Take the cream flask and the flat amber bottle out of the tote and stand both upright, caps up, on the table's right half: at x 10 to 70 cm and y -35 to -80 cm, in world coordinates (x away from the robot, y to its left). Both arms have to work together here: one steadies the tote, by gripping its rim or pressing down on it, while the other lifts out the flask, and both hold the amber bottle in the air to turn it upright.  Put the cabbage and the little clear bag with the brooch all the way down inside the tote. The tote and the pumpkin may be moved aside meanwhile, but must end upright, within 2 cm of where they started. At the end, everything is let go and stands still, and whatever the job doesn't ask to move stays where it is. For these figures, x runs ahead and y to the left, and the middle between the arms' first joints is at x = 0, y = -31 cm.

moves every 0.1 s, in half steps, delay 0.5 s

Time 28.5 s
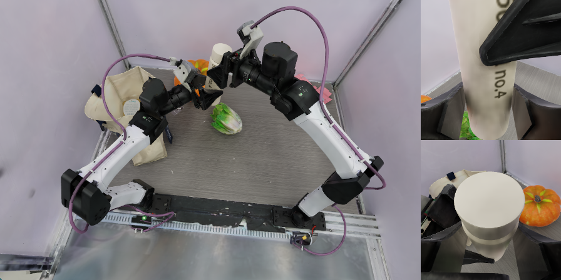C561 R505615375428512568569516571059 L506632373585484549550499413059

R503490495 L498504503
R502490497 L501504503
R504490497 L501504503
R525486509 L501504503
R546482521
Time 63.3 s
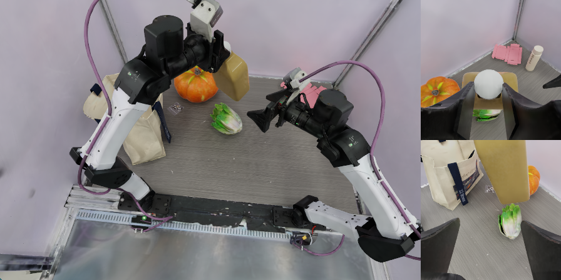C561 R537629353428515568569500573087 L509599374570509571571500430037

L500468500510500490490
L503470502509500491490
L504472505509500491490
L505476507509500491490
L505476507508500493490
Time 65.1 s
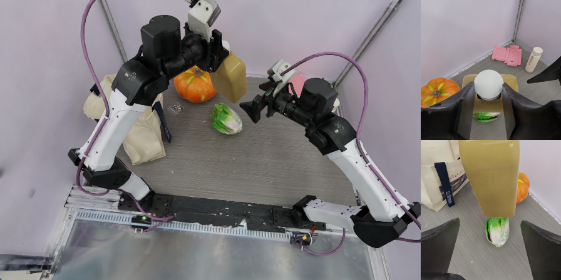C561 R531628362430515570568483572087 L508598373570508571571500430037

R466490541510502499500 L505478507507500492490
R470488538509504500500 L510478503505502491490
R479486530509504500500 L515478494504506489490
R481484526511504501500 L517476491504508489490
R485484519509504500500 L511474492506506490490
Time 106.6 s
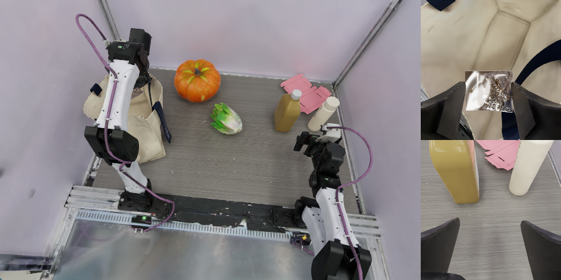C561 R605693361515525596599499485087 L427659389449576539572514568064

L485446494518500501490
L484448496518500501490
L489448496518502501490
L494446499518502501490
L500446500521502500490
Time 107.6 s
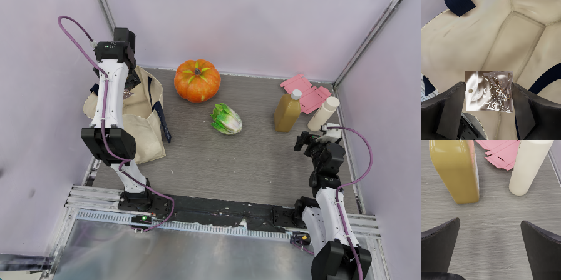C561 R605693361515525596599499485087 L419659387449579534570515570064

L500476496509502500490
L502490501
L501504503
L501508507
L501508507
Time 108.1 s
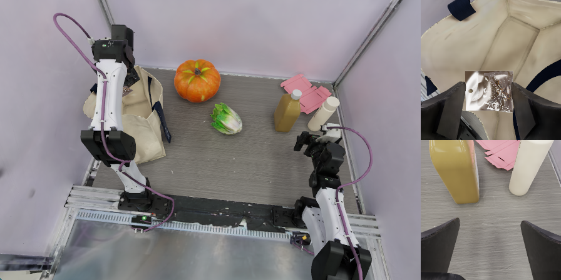C561 R605693361515525596599499485087 L419655387449577539571511570064

L502508505
L502506505
L499506506
L500506504
L500506504
L500506504
L500504504
L501502503
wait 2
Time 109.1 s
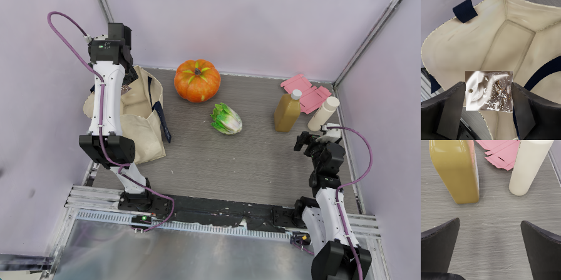C561 R605693361515525596599499485087 L419652386449575542571509570064

hold
hold
L492528507497498501490
L483556514494496503490
L477582517489496503490
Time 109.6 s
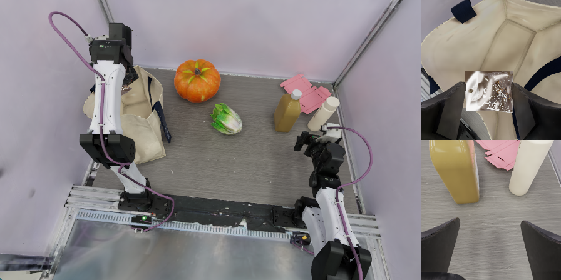C561 R605693361515525596599499485087 L419653387449576541571510570064

L472588514491494504490
L471580516494494506490
L471578516497496505490
L472576514499496506490
L473580512499496506490
L476576507499496506490
L482576504499496506490
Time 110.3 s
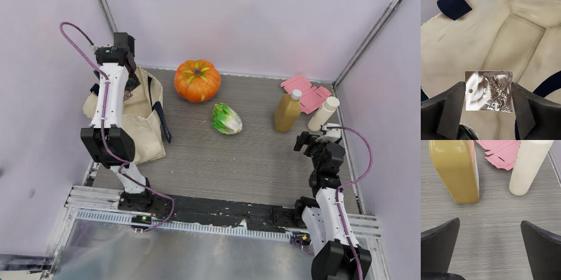C561 R605693361515525596599499485087 L417666389449578535570515570064

L485578498499496506490
L487572495497496505490
L490576492498494503490
L492578493499494502490
L494576494
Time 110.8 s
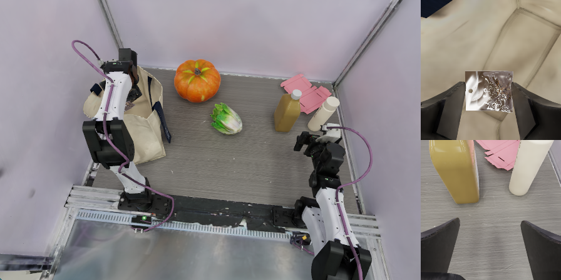C561 R605693361515525596599499485087 L414683390448580530569519570064

L497582498499494497490
L500584504500494496490
L502570505503494495490
L503570506502494492490
L505562507503496490490
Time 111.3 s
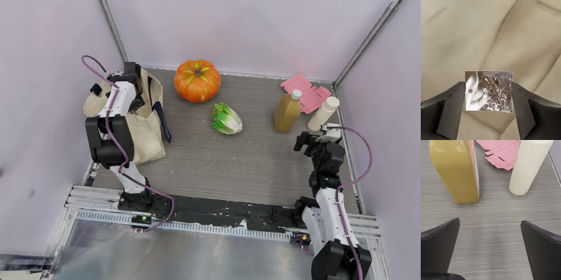C561 R605693361515525596599499485087 L414697389448581528569520570064

L505556507503496490490
L504554505500496491490
L505546503499496493490
L503540502499496493490
L502534497499496493490
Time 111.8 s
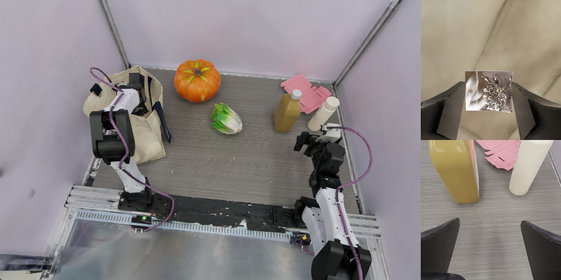C561 R605693361515525596599499485087 L414711390449582527569520570064

L502530492498496495490
L500530491497496494490
L500532491497496494490
L500534491497496494490
L501530489496496495490
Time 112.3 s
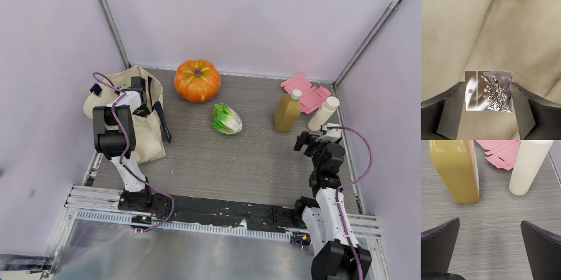C561 R605693361515525596599499485087 L415718393452583528569516570064

L502522488497496496514
L501518487497496498513
L502514485497496498512
L500514484497496498500
L500514484495496497500
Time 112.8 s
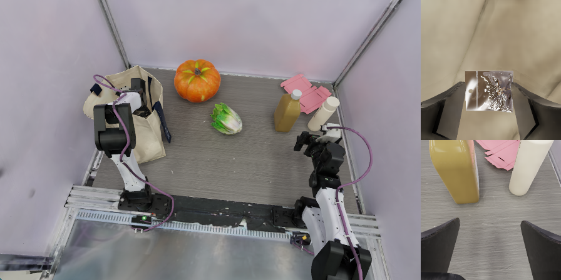C561 R605693361515525596599499485087 L415721394454584528570514571064

L500512484495496497500
L499508490
L500504491
L500504491
L502504492
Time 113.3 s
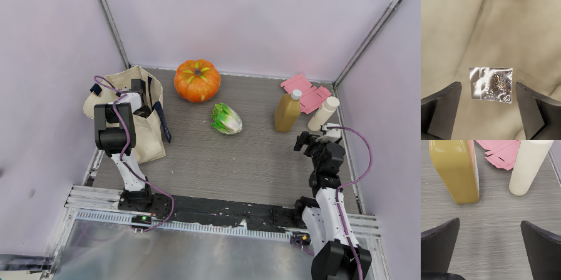C561 R605693361515525596599499485087 L416723394455585528569514571076

L499504493
L501502494
hold
hold
hold
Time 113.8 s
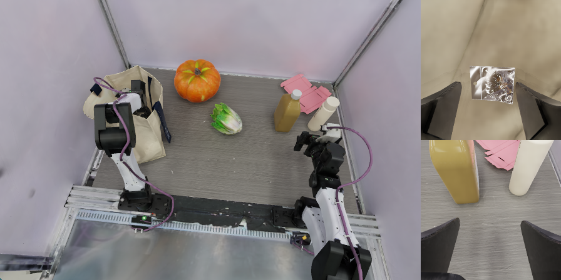C561 R605693361515525596599499485087 L415723393455585527568513572076

hold
hold
hold
hold
hold
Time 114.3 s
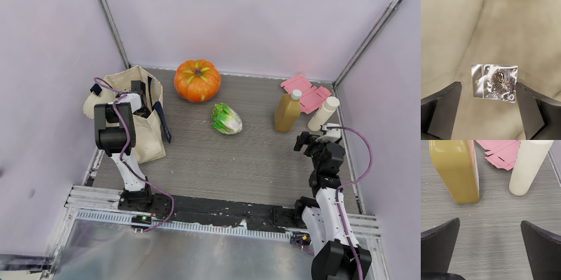C561 R605693361515525596599499485087 L416724392455586525568514572076

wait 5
L494470494502500505500
L490442490501500510500
L483408481501500514500
L477376480504500521500
L470354488508500523500
L468348491507502524500
L469352499503504523500
L472354505500508521500
L492346510502514517500
L510340510504520514500
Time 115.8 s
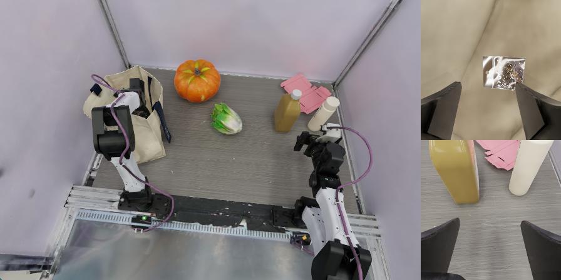C561 R605693361515525596599499485087 L415716389453585524567517572076

L543344501504528509512
L570350493503536506512
L591362484505544503509
L602366477507548499500
L609380476508552498500
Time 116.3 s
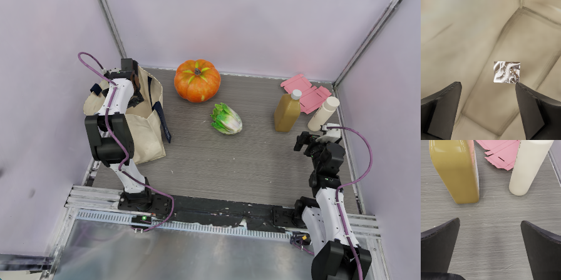C561 R605693361515525596599499485087 L411691393447579530568519571076

L614388481510554494500
L610420488507552495500
L603446491506548494500
L593466497503544495500
L592478503503542495500
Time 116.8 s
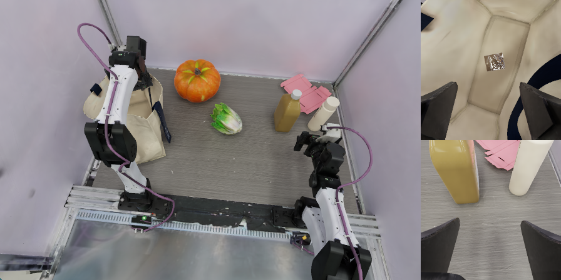C561 R605693361515525596599499485087 L426667395454577545582517554087

L595480514506540494500
L600490521505540496500
L603500530506540494500
L602508534508540493500
L602508539511538492500
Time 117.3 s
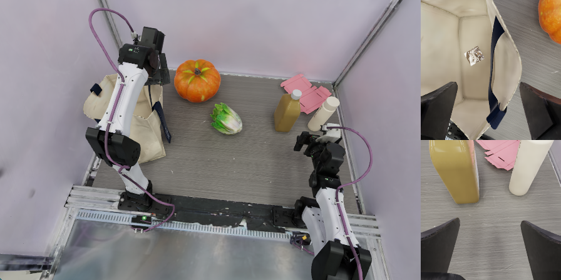C561 R605693361515525596599499485087 L445656394472577558595513529087

L579502535511530492500
L580516538508530493500
L582528541506530494500
L592534544507534492500
L582526539507530492500
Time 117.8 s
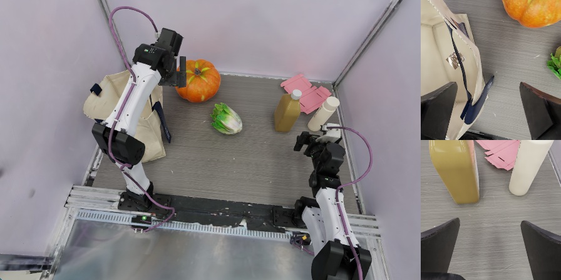C561 R605693361515525596599499485087 L462658396488578561599510507087

L582530539507530492500
L583528540507530492500
L594534541508534490500
L582530534507530492500
L583532532508532493500
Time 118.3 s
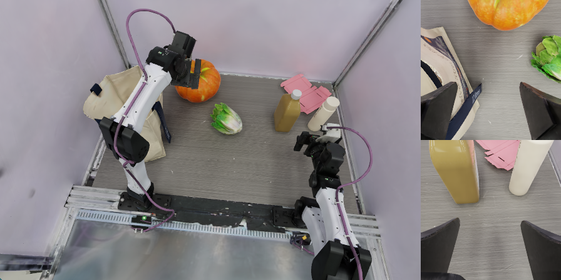C561 R605693361515525596599499485087 L475663400500578562599508490087

L585530529509532491500
L597536531509536491500
L584532526508530493500
L585536524508532493500
L583538523511532492500
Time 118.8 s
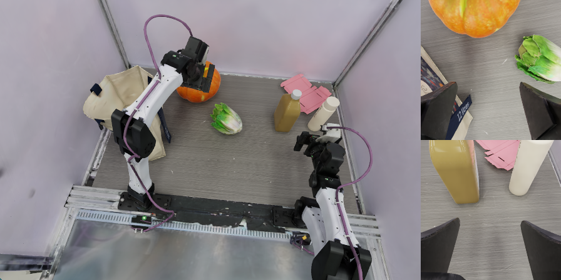C561 R605693361515525596599499485087 L487671404511579560597505475087

L592540524512536491500
L582534521511532492500
L584538517511532492500
L584538517511532492500
L592544515512534491500
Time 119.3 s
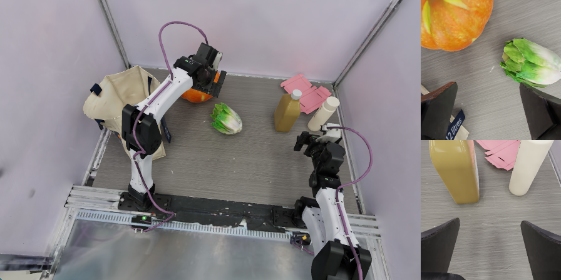C561 R605693361515525596599499485087 L499679407522579557592503461087

L581536515511530492500
L580542512511532492500
L577536513513530493500
L576534515514530492500
L562524512511524492500
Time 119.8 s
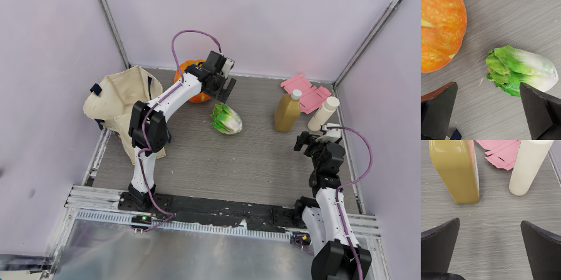C561 R605693361515525596599499485087 L510688409531578554585503447087

L557520509511522492500
L551512508511520492500
L551512508512520491500
L549516507509520491500
L541512505508516493500
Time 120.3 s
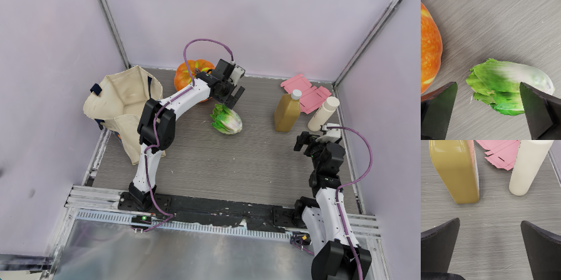C561 R605693361515525596599499485087 L521697410539577550576503435087

L538508505508514493500
L537504504508514493500
L539504504508514493500
L539508504508514493500
L539510504508514493500
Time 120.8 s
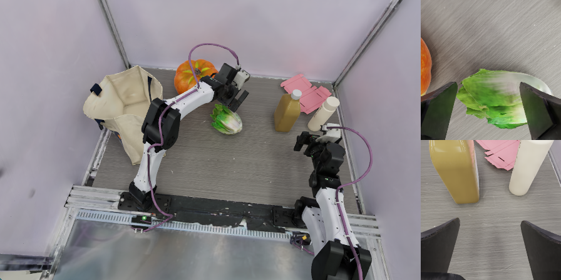C561 R605693361515525596599499485087 L526701410544576548571504430087

L535504503508512493500
L530500503508510493500
L526498503506510494500
L524498502506508494500
L524498502506508494500
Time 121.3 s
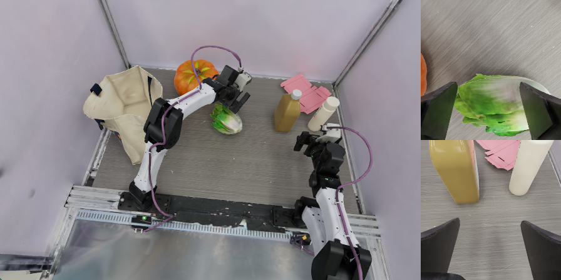C561 R605693361515525596599499485087 L528704410546575548569504427087

L523496504506508494500
L521496503505508496500
L515498502504506497500
L509498500
L503494502
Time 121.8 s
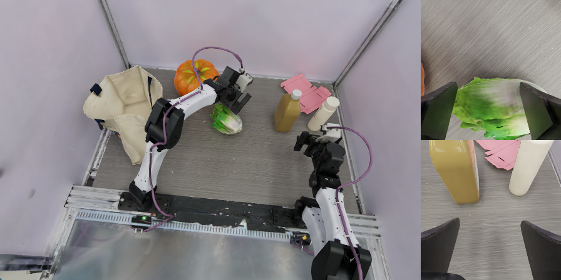C561 R605693361515525596599499485087 L529705411547574547567504426087

L501492503
L499494502
L497494501
L497496501
L497494501
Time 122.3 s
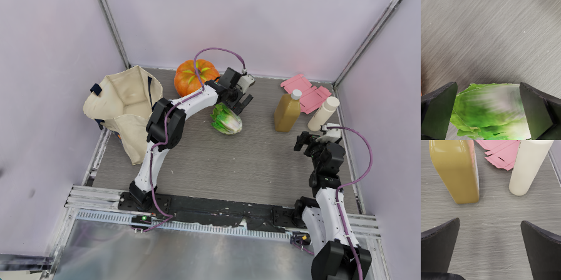C561 R605693361515525596599499485087 L532705411550573547565505424087

L497496501
L497496501
L497496501
L497496501
L499496502
L497496501
L499496502
L497496501
L499496502
L500496500
L498508499
L499522497500496500500
L500534496
L501546494
L503550490501494498500
L507548492501494498500
L500536484502500497500
L490524474500506500500
L475520459497514501500
L460518444495522504500
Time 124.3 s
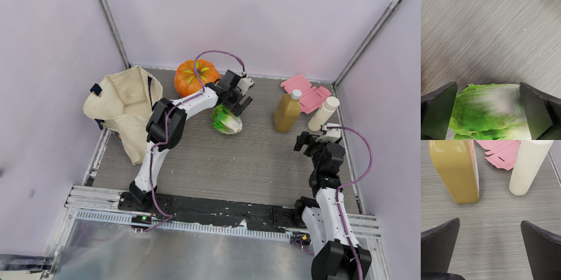C561 R605693361515525596599499485087 L532708410550573547564505424087

L448520432494532506500
L444520428494538506500
L436520430494540506500
L431520434493540505500
L430520436494540506500
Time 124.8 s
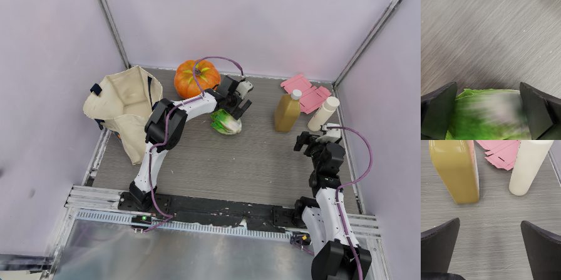C561 R605693361515525596599499485087 L532711408553569549564505423087

L429520438494542506500
L429520438494540506500
L431520439493540505500
L437520444492534507500
L442522447492532507500
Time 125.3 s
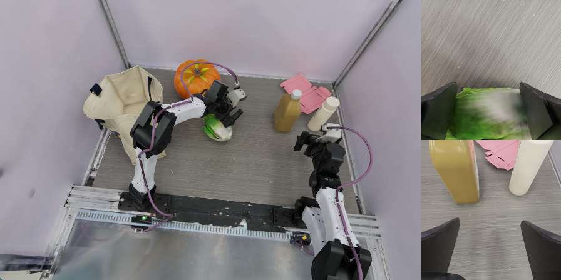C561 R605693361515525596599499485087 L524711398562570537547505412087

L459522454492524507500
L470522460490516506500
L484504468490510506500
L492484473488506505500
L496474479488494509500
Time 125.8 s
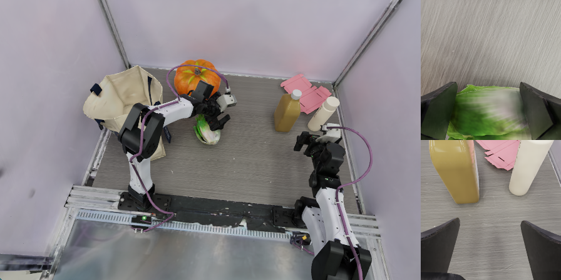C561 R605693361515525596599499485087 L514710392568569525529506405087

L500464488489482512500
L499464502493466517500
L499466506494456519500
L497470510496448520500
L491474516496442520500
